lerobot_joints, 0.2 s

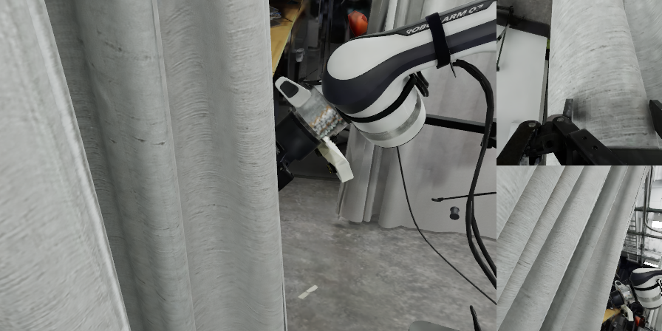R joints 46 -33 -70 -140 21 153 -76, 538 -167 337, 61 38 -69, -52 85 0, 74. Camera 307 372 736, 31 -80 -51, -93 -36 0
{"j1.pos": 45.7, "j2.pos": -32.6, "j3.pos": -70.1, "j4.pos": -140.0, "j5.pos": 20.6, "j6.pos": 152.9, "j7.pos": -76.2, "grip.pos": 84}

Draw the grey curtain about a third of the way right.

{"j1.pos": 47.2, "j2.pos": -30.8, "j3.pos": -71.9, "j4.pos": -137.6, "j5.pos": 20.3, "j6.pos": 150.9, "j7.pos": -76.2, "grip.pos": 38}
